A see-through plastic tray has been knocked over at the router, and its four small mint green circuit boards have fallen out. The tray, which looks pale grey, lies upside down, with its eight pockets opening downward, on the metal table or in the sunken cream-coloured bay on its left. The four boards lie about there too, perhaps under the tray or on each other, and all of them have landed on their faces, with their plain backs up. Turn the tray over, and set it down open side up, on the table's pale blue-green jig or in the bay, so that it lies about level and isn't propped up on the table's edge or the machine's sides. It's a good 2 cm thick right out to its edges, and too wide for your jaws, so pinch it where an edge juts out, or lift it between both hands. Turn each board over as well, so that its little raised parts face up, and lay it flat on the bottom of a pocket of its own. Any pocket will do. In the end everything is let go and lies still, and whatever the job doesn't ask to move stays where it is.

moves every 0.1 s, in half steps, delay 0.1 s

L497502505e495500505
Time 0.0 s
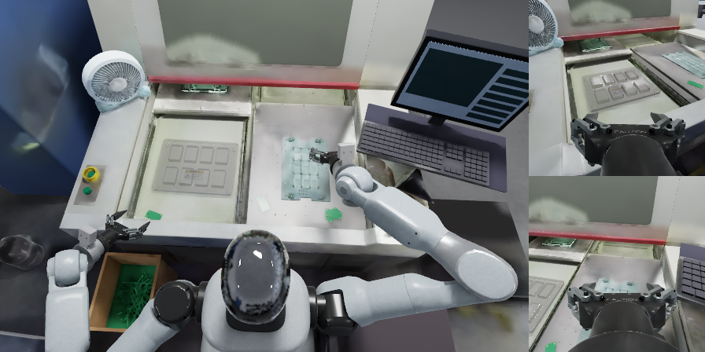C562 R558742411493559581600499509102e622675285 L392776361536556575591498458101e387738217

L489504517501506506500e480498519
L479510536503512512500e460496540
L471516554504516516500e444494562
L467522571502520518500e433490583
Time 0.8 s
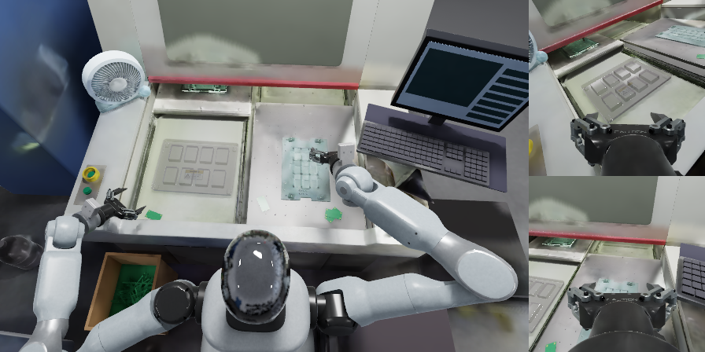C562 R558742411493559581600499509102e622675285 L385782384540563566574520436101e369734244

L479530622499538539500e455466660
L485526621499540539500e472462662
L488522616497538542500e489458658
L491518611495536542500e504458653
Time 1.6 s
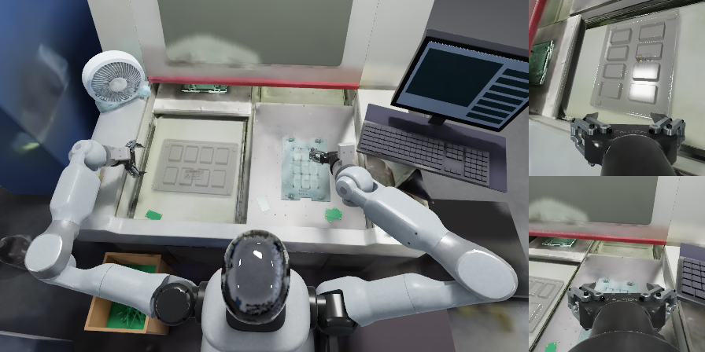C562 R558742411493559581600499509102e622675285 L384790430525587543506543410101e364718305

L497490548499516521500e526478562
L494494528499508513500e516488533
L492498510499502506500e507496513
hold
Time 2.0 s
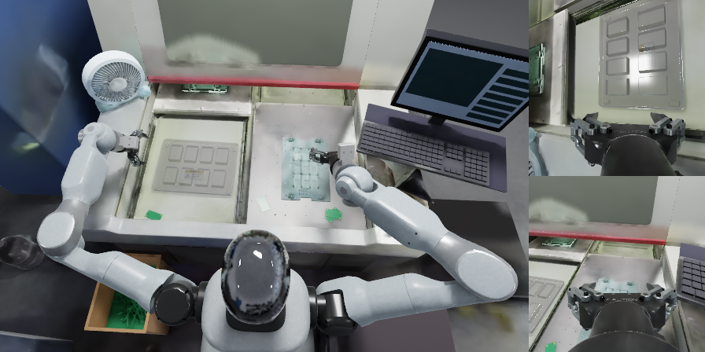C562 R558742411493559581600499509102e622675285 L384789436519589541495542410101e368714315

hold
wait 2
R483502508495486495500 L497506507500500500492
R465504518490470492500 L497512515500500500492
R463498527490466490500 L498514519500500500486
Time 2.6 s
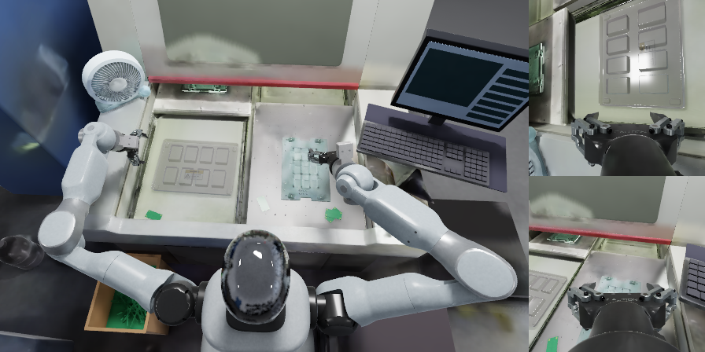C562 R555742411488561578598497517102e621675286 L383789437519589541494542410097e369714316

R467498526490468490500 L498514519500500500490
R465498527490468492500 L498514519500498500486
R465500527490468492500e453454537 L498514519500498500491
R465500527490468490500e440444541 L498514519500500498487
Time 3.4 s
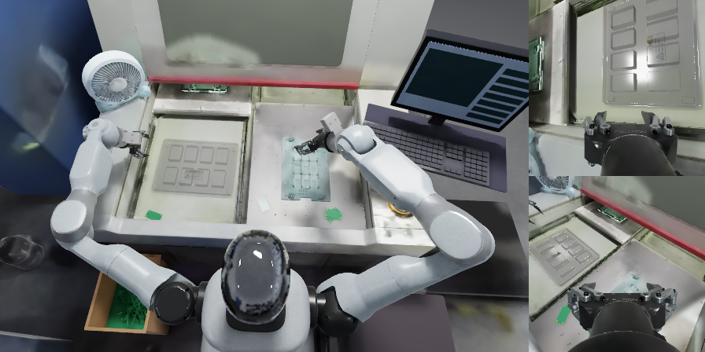C562 R537744420462576552575492566102e604663304 L382795445519590540494542409066e373715325

R470502530489468488500 L497512521500500500491
R470502531490468490500 L499514521500500500487
R464498531490468490500e423490565 L496514519500498500491
R462498531491468490500e413492567 L496512519500498500486
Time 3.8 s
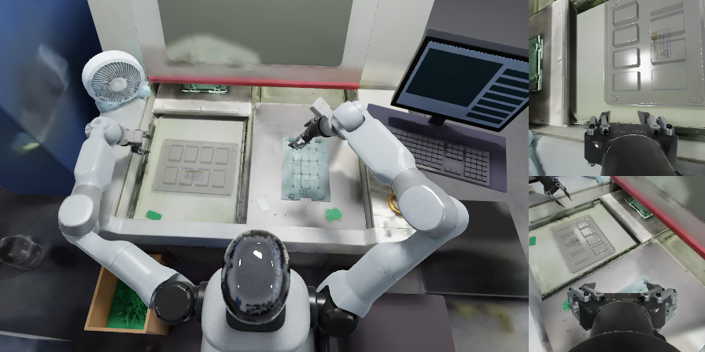C562 R529744424457583535555494583102e590659317 L382797449518590540494542409051e376716329

R468500532491468490500 L499512521500500500490
R470504531490468490500 L499512521500500500486
R464506533491468490500 L499512521502500498491
R457514535496474493500 L497510521502500498487
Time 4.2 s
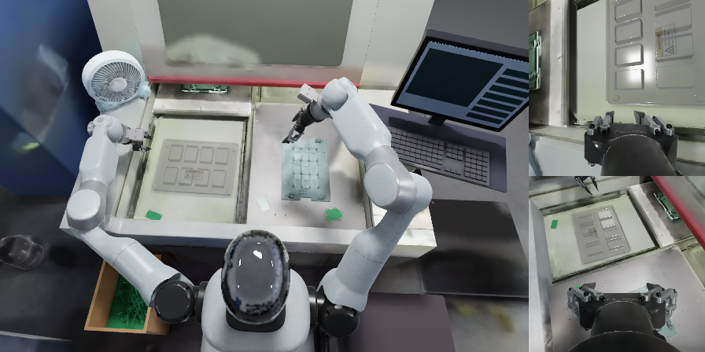C562 R523745428457588519535497593102e577661328 L382800452519590540494542409038e379718333

R455526535499480494500 L496512519500498500490
R456542531503488497480 L498510519500498500486
R455552529506496501480e497534531 L500508516500500500490
R463552519506498501485e508532525 L497506515500500500494
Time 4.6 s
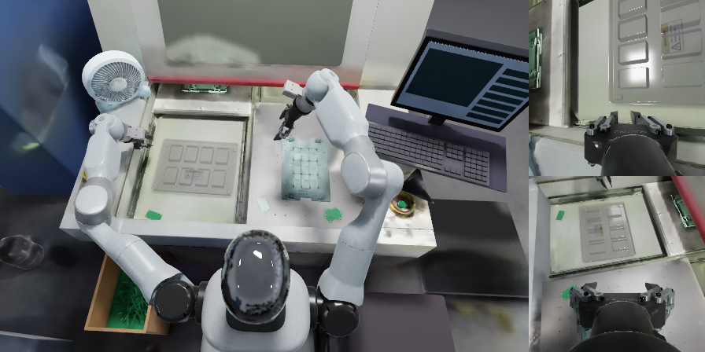C562 R514751435458590515524495597092e568667339 L381802455518590540494542409023e382719337

R460556513504498501481 L499506513500500500491
R458558516506500501484 L499510513500498500492
R457562516507502503489 L501510512500498498494
R471542507e512526516 L502504508
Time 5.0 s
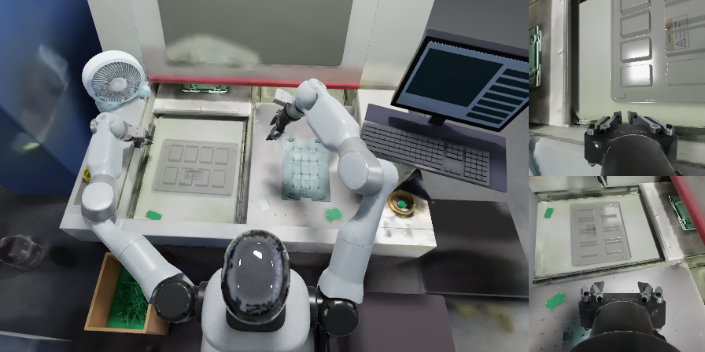C562 R506764440458588521525489596068e568673344 L381804458518590540495542409013e385721340

R473542506504500501484e512530518 L499504506502500500495
R465548516509502502484 L500508508502500500495
R458564514506500501488 L500512510
R470542505 L500506508
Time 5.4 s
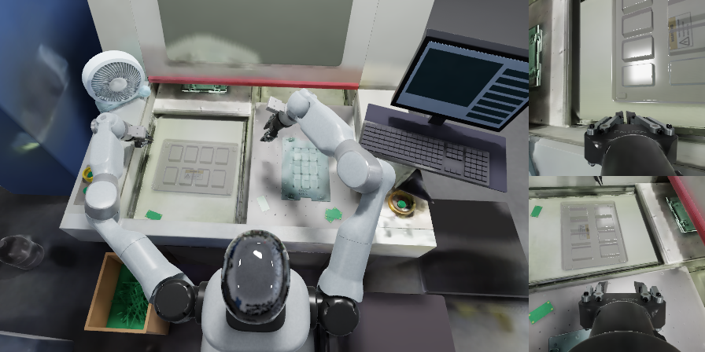C562 R501772443458587525526485595054e569678347 L380805459518590541495542409008e386722341

R471540509504500501484e504532518 L501506506
R466546522509502502484e505540521 L501510504
R456564514507502503489 L503514505
R471542507 L503508505
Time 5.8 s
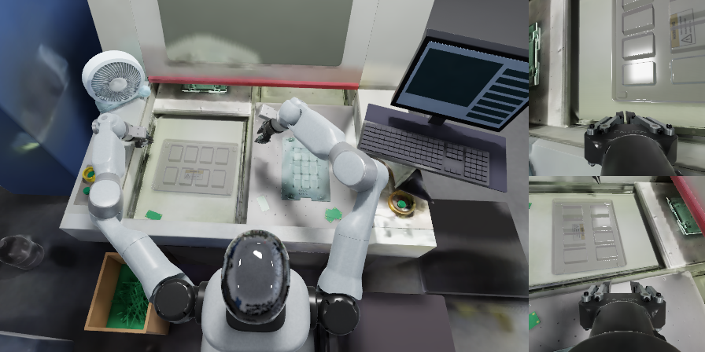C562 R495781446458586530526480594039e568685351 L380807460518590541495542409007e387723343

R469538507504500501484 L503508503
R466546520509500502484e495546522 L503510503
R457562516507500503488e492558527 L503514503
R472540511 L503508503
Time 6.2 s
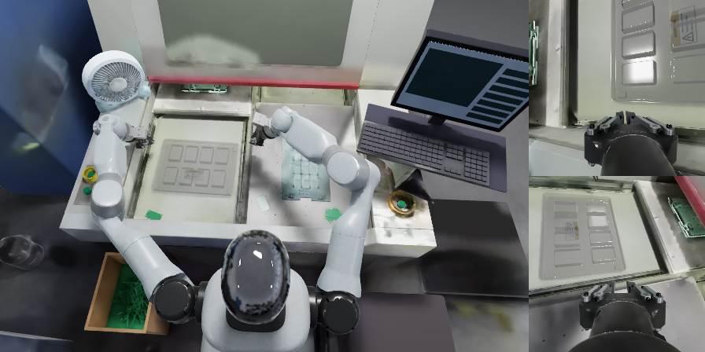C562 R487792449457584534527476593022e565692355 L380809460518590541495542409007e388725344

R474538512504502501486 L503506505
R468544524511502502487 L503510505
R460558515508500500491e486558520 L503512505
R474542510e495550513 L503508503
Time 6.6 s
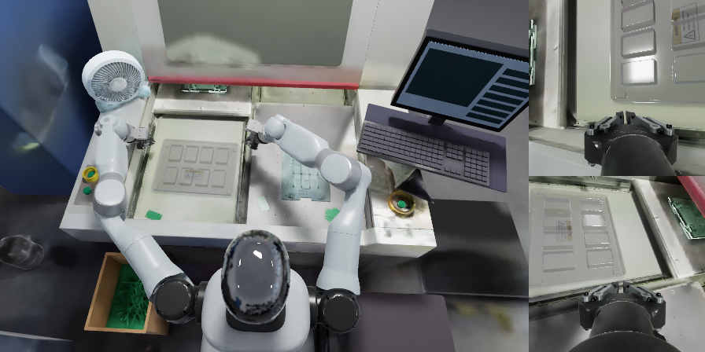C562 R482800452457582538528471592008e562699358 L380811461518590541495542409007e389726345

R483532508501502504493 L503506503500500500492
R492530508502502502494 L503506503500500500492
R493534504 L503508503
R490526502 L503506503
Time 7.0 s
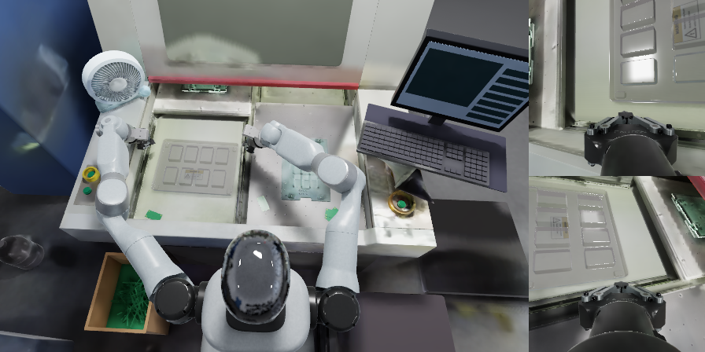C562 R479807453457581540529470591000e562707360 L380812461518590540494542409000e390727345

R497522505e509532504 L503504503
R499518504e513532503 L503502503
R497514503501502504500 L502504502
R497510503 L502502502
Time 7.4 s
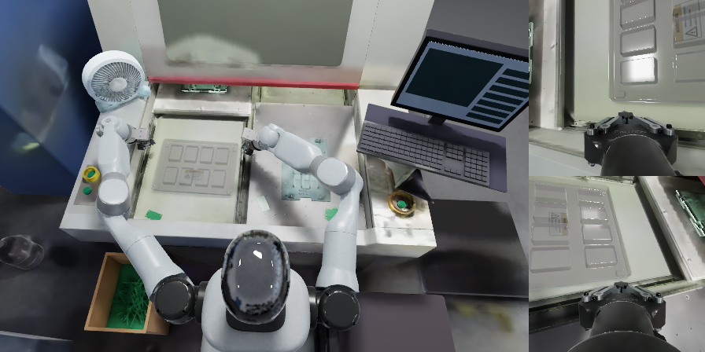C562 R478811454457581540528470591000e562712361 L380813461518590540494542409000e391727346

R500510502 L504502501
R498510500 L504502501
R497510503 L503504503
R497508503e506522501 L502504502
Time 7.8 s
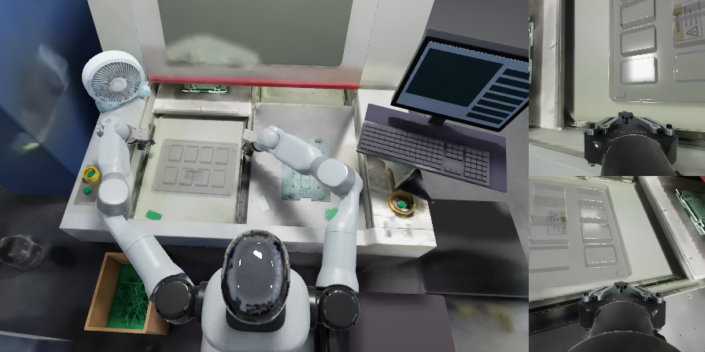C562 R478813454457581541529470591000e562714361 L380814462518590540494542409000e391727346

R498504502e508518500
hold
hold
hold
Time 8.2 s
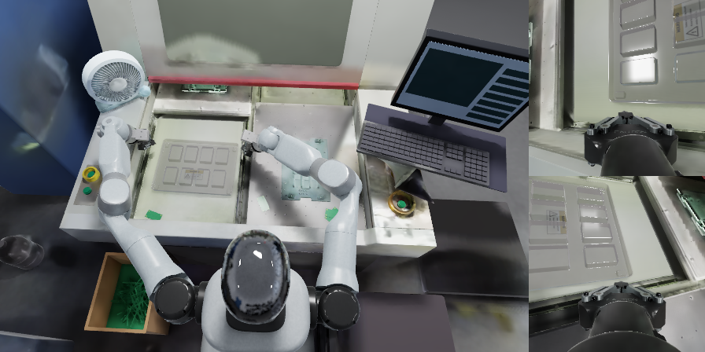C562 R478814454457580541529469591000e562717361 L380814462518590540494542409000e392728347

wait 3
R499520506 L506518507
R496542511 L507538515
R491552506 L510548510
R492548502 L505542505
R488528503 L506524499
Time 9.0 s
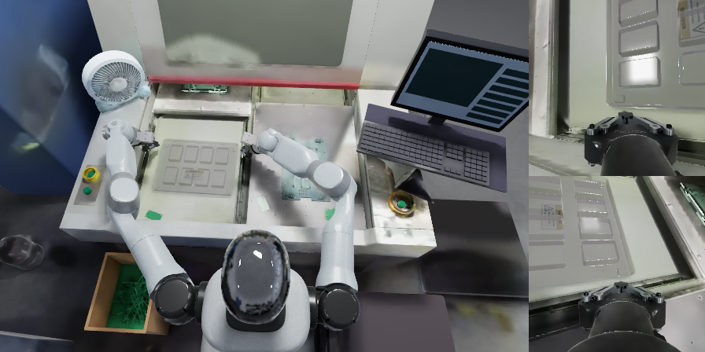C562 R477821456456580541529470591000e560722362 L382821464518590540494542409000e395732349

R486516503e492526502 L516514498
R482504504e494522499 L518506498
R477502499 L518502498
R484500500 L512500497
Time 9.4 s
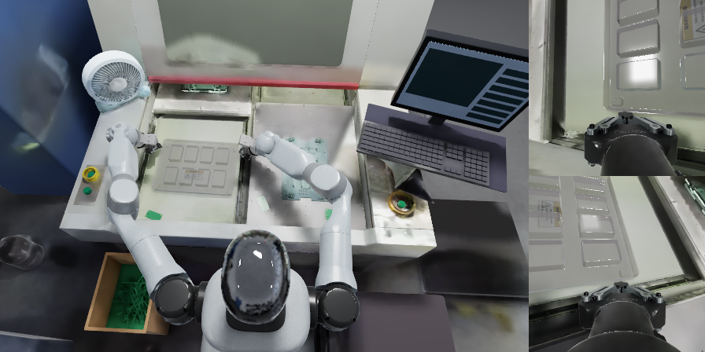C562 R474824456457581541529470591000e558726362 L385824463518589541495542410000e395733349

R489500498 L508500498
R491492498 L508494500
R491486496 L509488502
R491474496 L507476503
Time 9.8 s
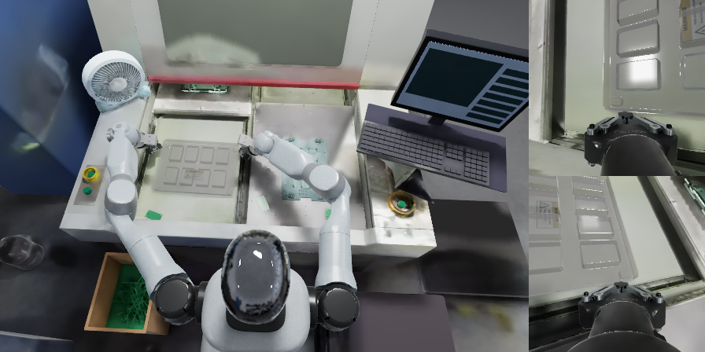C562 R474824457458581541529469590000e557726362 L385822463518589541495542410000e393731348

R489464496 L506470499
R489474496 L506478499
R489488496e506502499 L506494499
R490498492e504508499 L508502498
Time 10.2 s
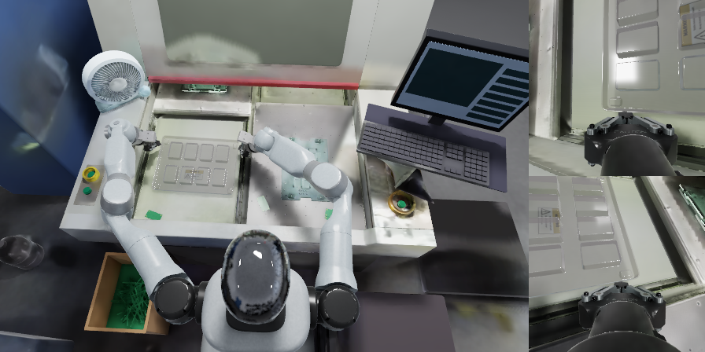C562 R474819457458581542529469590000e558724362 L385818463518589541495543410000e392729347

R490500492 L506502499
R490500494 L506502499
R490500494 L506502501
R490500494 L506502501
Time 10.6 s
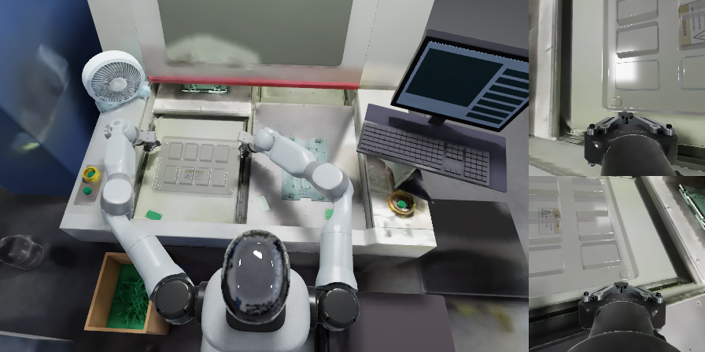C562 R474819457458581541530469590000e559724362 L385818463518589541495542410000e392729347

R491500496 L506500501
R493500495 L506500501
R493500497 L506500501
R493498497 L506500501
R493498497 L506500501
R493498497 L506500501
R493498497 L506500501
R493498497 L506500501
R493498497 L506500501
R493498497 L506500501
R493498497 L506500501
R492470500504500499500 L509472502503502497500
R492442502508500500500 L509444504507502496500
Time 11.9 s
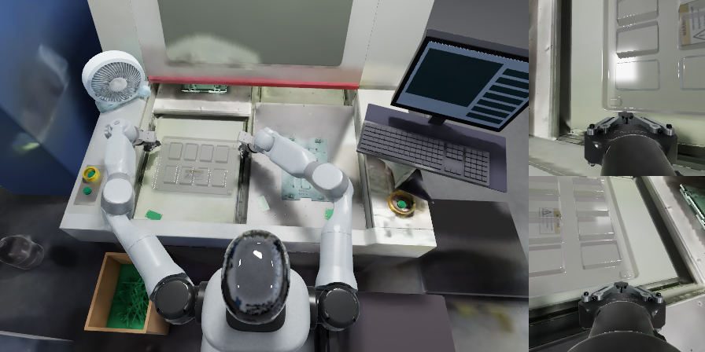C562 R474819457458581542529469590000e559724362 L385818463518590541495542409000e391728346

R491420506515498501500 L510424510514502497500
R496420509516498500500 L515424511518502496500
R496422509520498499500 L515426513521504493500
R497422515525498500500 L516426517525504492500
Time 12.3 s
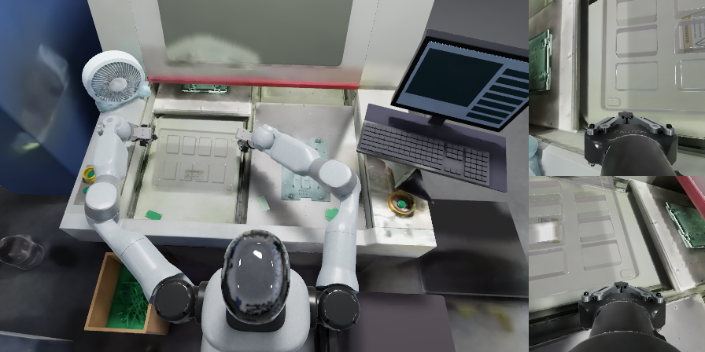C562 R474805459458576550529459587000e563717361 L384804465520585549496551414000e384722340

R495426515529498500500 L514430517529504493500
R496428517531498499500 L515430519531504493500
R495430515531498499500 L514434517531504493500
R498432517533498499500 L515432519532504495500
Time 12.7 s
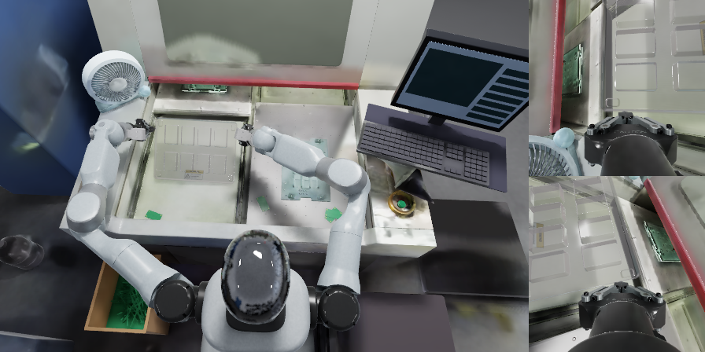C562 R474791463459565564528442576000e568711359 L385790468524572565497568427000e377720330

R498436519533498499500 L515438519532504495500
R498442519531496499500e509482494 L517440519534506494500
R500448518531496499500e505488497 L517446519532506497500
R503450520532498497500 L518454516532504497500
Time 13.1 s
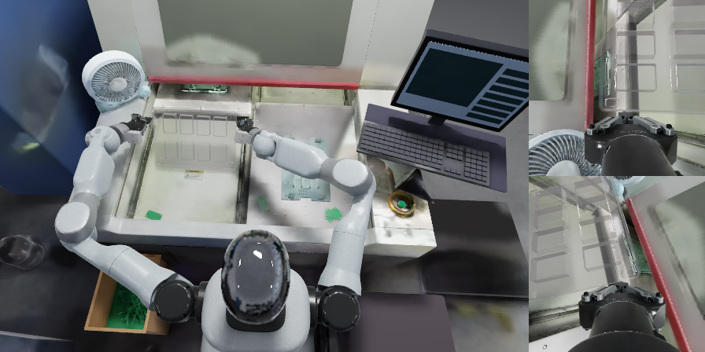C562 R475777468459546578527424559000e571709358 L385776473527551581498585447000e372721323

R503458520532498497500 L519458518532502497500
R498462519533498499500 L516464515530502497500
R500470518533498499500 L516466517530502497500
R500474516532498497500 L514470517533502499500
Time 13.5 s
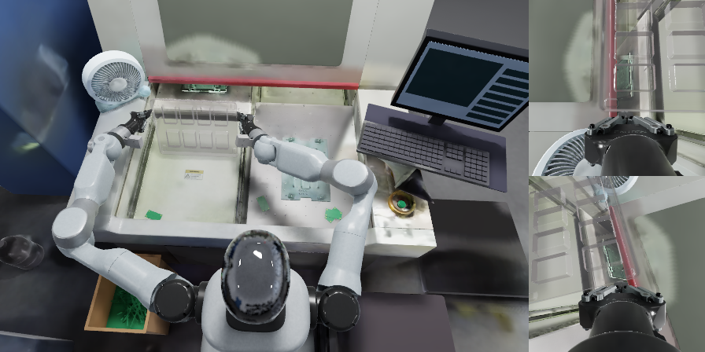C562 R476768473459527587525411539000e572710358 L387767477528530591500595468000e371723321

R499480513530498497500 L513480513533502499500
R497484515532498497500e495540507 L513486511531502499500
R499494513530498497500e494550508 L513492511529502500500
R496500509529498500500 L510496510529502500500
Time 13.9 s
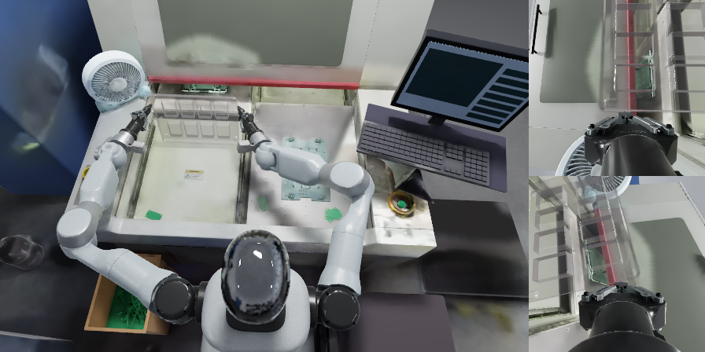C562 R476764476459510591523405521000e571715359 L387763480528511595501599489000e371727322

R495498505520498499500 L510502506518502500500
R496504501508500498500 L509504502506502501500
R496496499 L511496502
R494496499 L511498502
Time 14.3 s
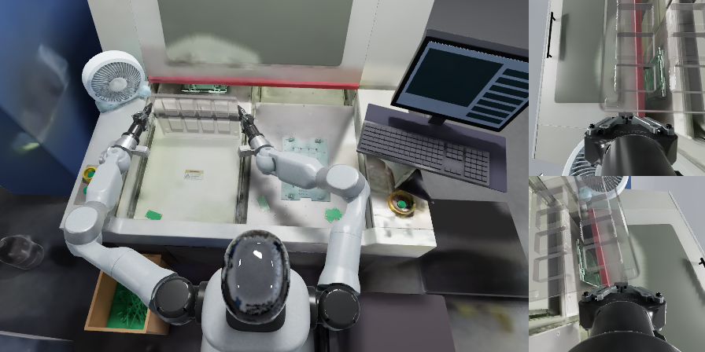C562 R476765477459500591523403510000e570720360 L387763480527500596501600499000e372730324

R494496499 L511500502
R494496499 L510500500
R496496499 L510500500
R496496499 L510500500
R496496499 L510500500
R496496499 L510500500
R496496499 L510500500
R496496499 L510500500
R496496499 L510500500
R496496499 L510500500
R494518493 L511520495
R493538489 L510540491
R494540481 L509544484
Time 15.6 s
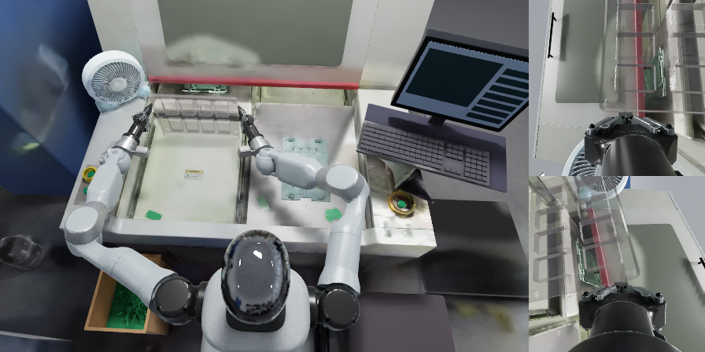C562 R476767477459499591524403510000e570721360 L387765480527500596501600500000e372730324

R494526475500498498500 L509528477496502501500
R493514450492498500500 L508516453484506502500e477468460
R494516430484498500500e542488488 L511514432472510502500e465454438
R493504450487498499500e533492490 L510502455482508500500
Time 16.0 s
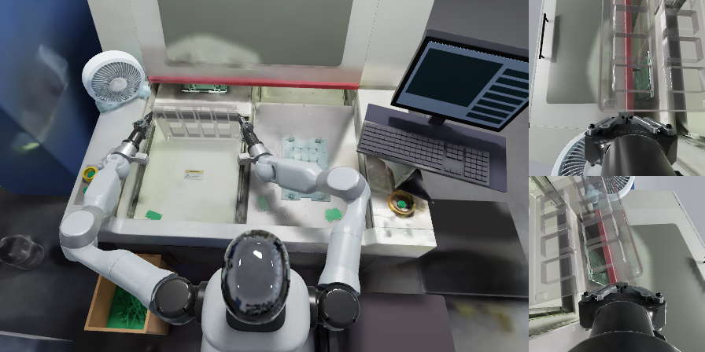C562 R476771470460503591524404514000e572723360 L387770473529508595500600492000e370729319

R491506451487498499500 L510504455482506500500
R494508440484498500500 L511512440471508500500
R492512428480496501500 L509512432469510499500
R492514430482498500500 L508514437469510499500
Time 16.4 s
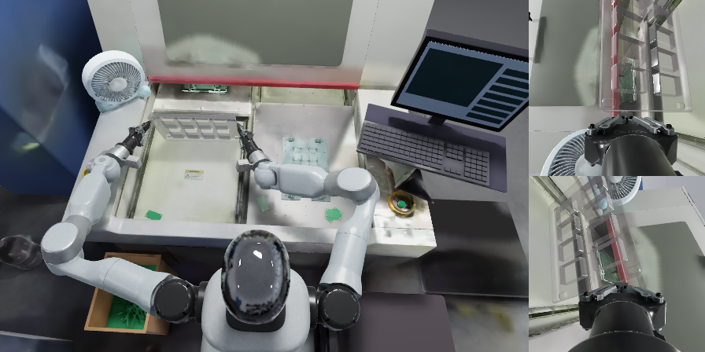C562 R476774457459515590524407527000e578719357 L387773461533528590500596471000e365723308

R491518434482498500500e511470493 L508518439469510499500
R491520434482498502500e505464495 L507522439469508499500
R491526432484498500500 L506528437469504499500
R493532432482498500500 L508530437469502499500
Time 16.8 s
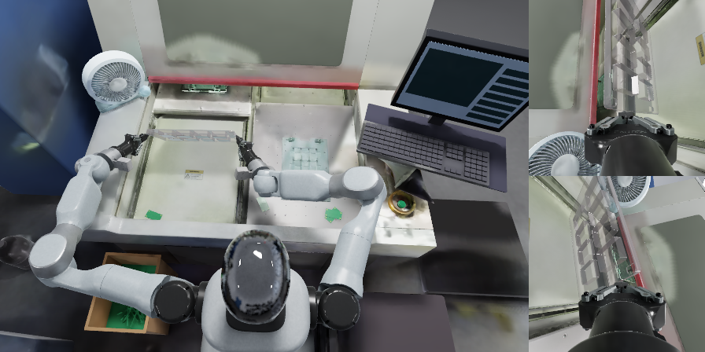C562 R475779444459527587525411539000e581715356 L386779448537548580499586449000e363722300

R493536436482498500500 L509534440467502499500
R492538440482498500500e494474499 L508536445467502501500
R491544443480498503500e486468501 L507540449469502501500
R491542445482496500500 L507544451469502499500
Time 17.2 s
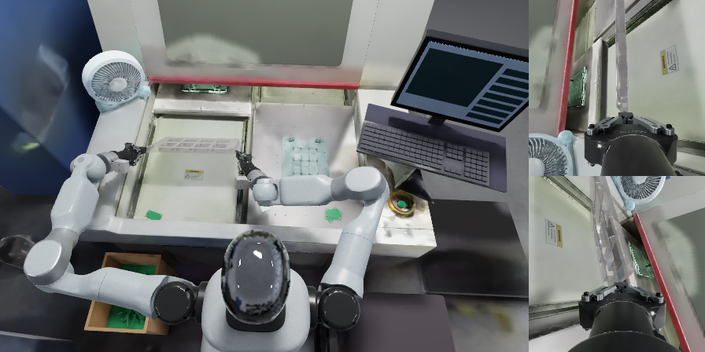C562 R475787434459538583526418551000e582713356 L386786437536564568498573432000e362721297

R490550449481502504500 L506552455472500502500
R491554453477506507500 L506554462476498503500
R492560457473510508500e479504509 L509560461479498505500
R493558461473514508500e474498510 L509564461479498505500
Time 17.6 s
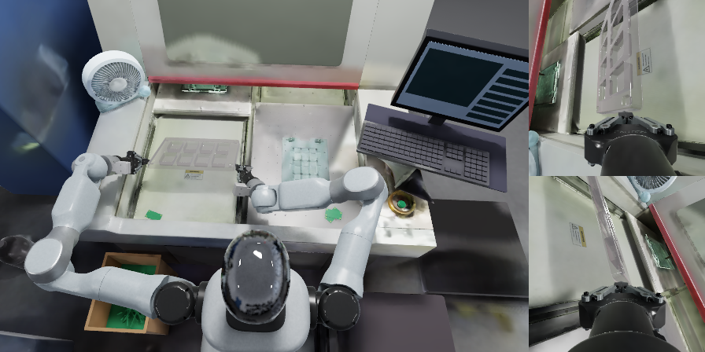C562 R474799423461551577531429563000e581714356 L385797428534577555498559419000e362721298

R494528481487506505500 L509540475486500503500
R493534485485506506500 L511542483486500503500
R494552483479512507500 L510556481482498504500
R493538487485508506500e481508506 L509544484486500503500
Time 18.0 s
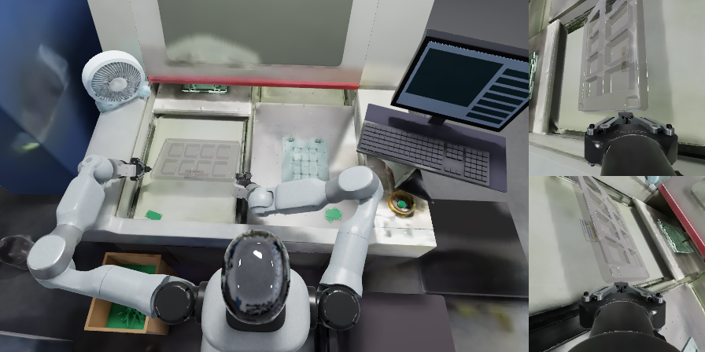C562 R474809418464560571539440570000e577715357 L385808423530584546497549413000e363721301

R490528494489506505500e479500507 L508534490490500500500
R491532498487508505500 L508540492488500501500
R492542494483510506500 L508550488484498504500
R490538494483510506500 L506544492486498503500
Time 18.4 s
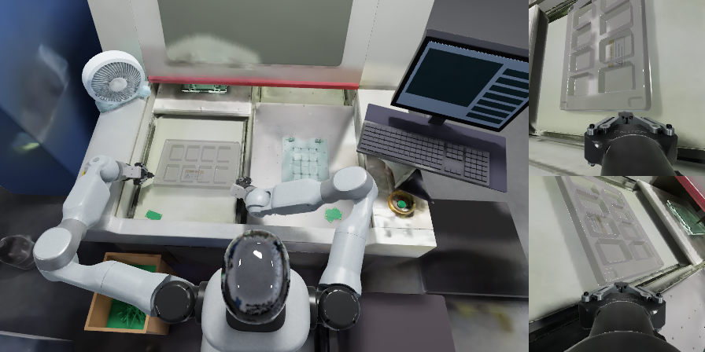C562 R474818415468568566546450573000e575718359 L385817420527588538497540408000e364721306

R496524499489506505500 L501532496490500502500
R502514500495502503500e498498500 L496520499492500500500
R511498504e506486499 L488504501
R520490506 L482494502
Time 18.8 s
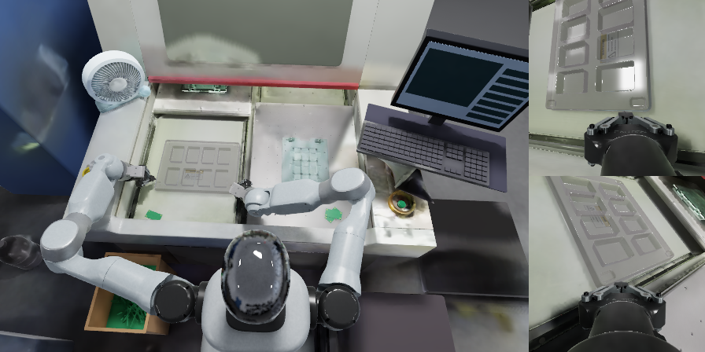C562 R474823414468572562550457575000e575720359 L385822420526591531496533406000e366721310

R521462501 L477466497
R523440501 L476438495
R516408498 L478408493
R515392493e514404478 L480396486
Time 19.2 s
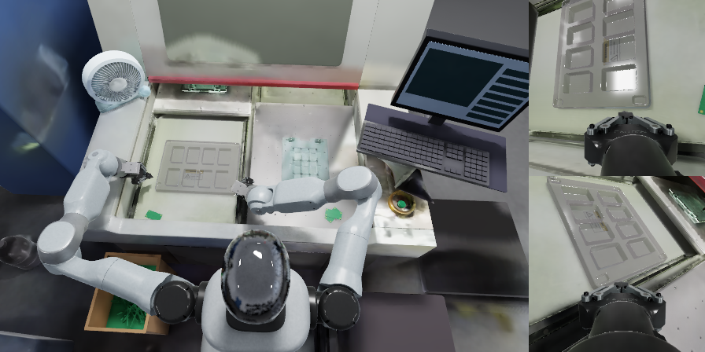C562 R476815412467572561550458576000e577714357 L383814418527591531496533406000e365720309

R510426500e503428485 L486432493
R510472508 L490480500
R511506504 L489506496
R512504506 L487504497
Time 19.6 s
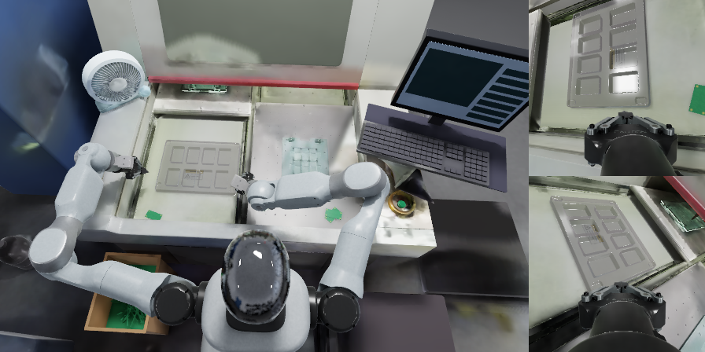C562 R476803411467571562550457575000e579704355 L383802418527591532496534406000e364718304

R512504506 L487504497
R512504508 L487504497
R510502506 L489502498
R505500505 L491502498
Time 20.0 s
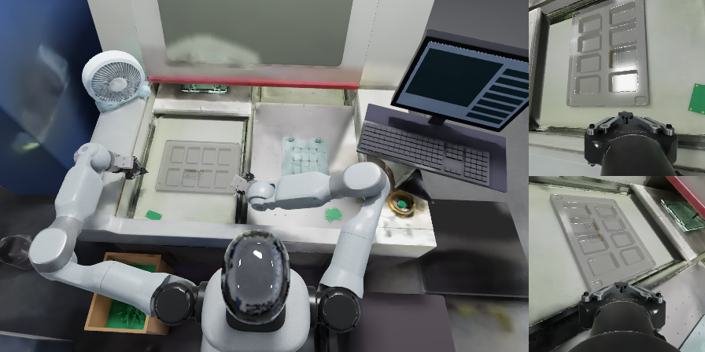C562 R477803411467571562550457575000e579704355 L382803418527591531496534406000e364718304

R503500505 L496502499
R503500503
hold
hold
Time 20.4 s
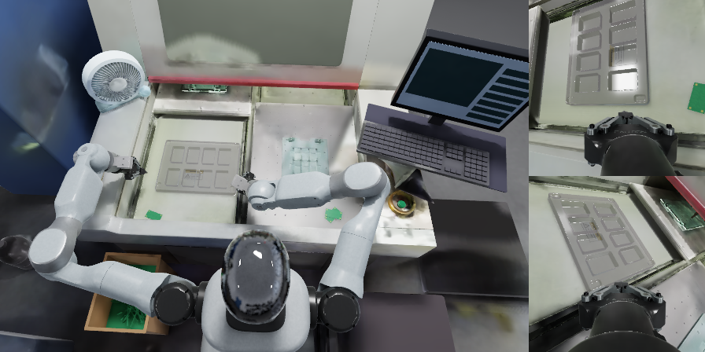C562 R477803412468571562550457575000e580703354 L381803417526591531497533406000e364718304

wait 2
R517476494494502510514 L514498482494508501500
R532452487490502519508 L528494463488516501500
R534436488490504521506e567456454 L538490460488520501500
R528436481488502521500e563454451 L533494457488518501500
R535436482489502523500 L528500451486518501500
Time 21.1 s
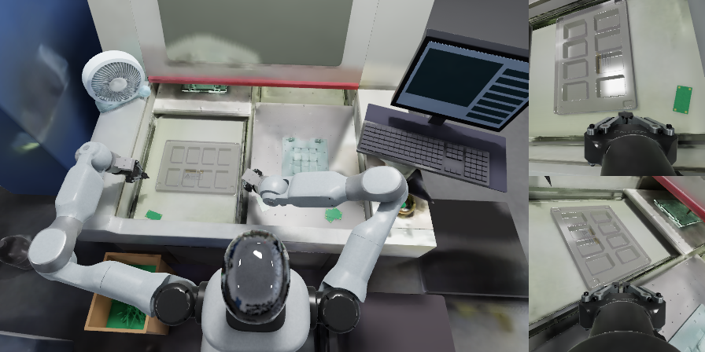C562 R483795410461572558556469577007e591700348 L385803410528594521488525404000e364718304

R538442487491504523500 L524502451486518501500
R533442482488502521510 L512508446486516501514
R530436481489502523510e560480439 L507512439486516501508
R534436486491504523507e554480438 L503516440486514501506
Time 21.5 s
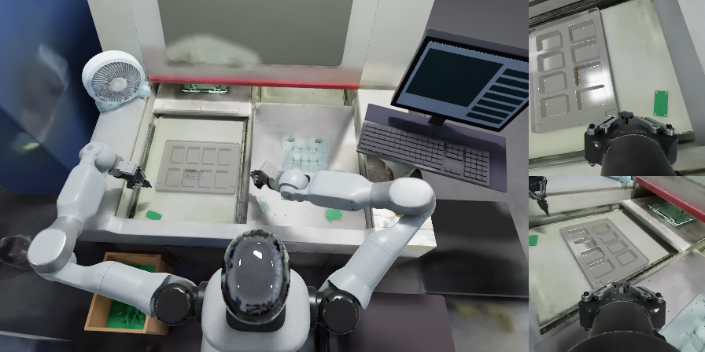C562 R491784406451569553561485577011e605696336 L388805399528596508476515404004e364718304

R535442484488504521507 L497520441488512501531
R535440484488502521506 L489524441488510501531
R532444488490502521500 L487526443488508503523e497496486
R519462492495502513500 L494516466492504502507e499490494
